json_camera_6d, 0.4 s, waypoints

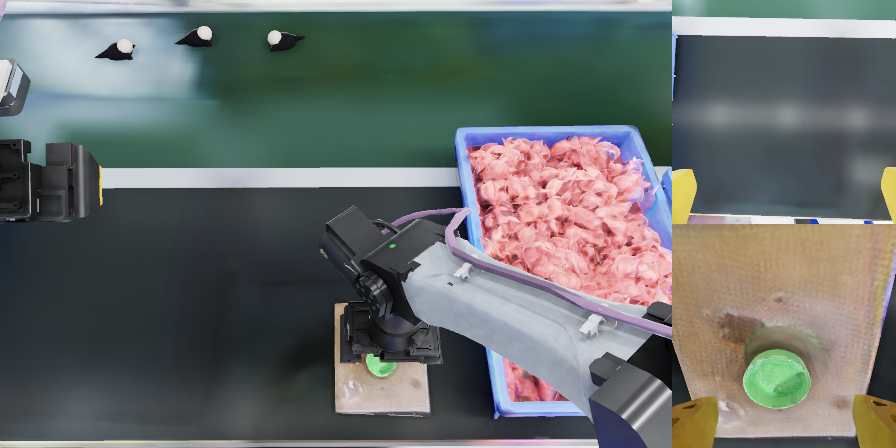R 65 162 672, 0 52 85, 100 0 0, 65. L -282 -32 479, -2 3 100, 100 -3 2, 93. Camera 702, 0 -52 -86
{"right": {"position": [0.065, 0.162, 0.672], "rotation": [0.000, -0.854, 0.520, 1.000, -0.002, -0.003], "gripper": 0.065}, "left": {"position": [-0.282, -0.032, 0.479], "rotation": [-0.033, -0.999, 0.033, 0.999, -0.032, 0.019], "gripper": 0.093}}

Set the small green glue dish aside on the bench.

{"right": {"position": [0.058, 0.174, 0.687], "rotation": [-0.002, -0.853, 0.522, 1.000, -0.005, -0.004], "gripper": 0.064}, "left": {"position": [-0.282, -0.032, 0.479], "rotation": [-0.033, -0.999, 0.033, 0.999, -0.032, 0.019], "gripper": 0.093}}
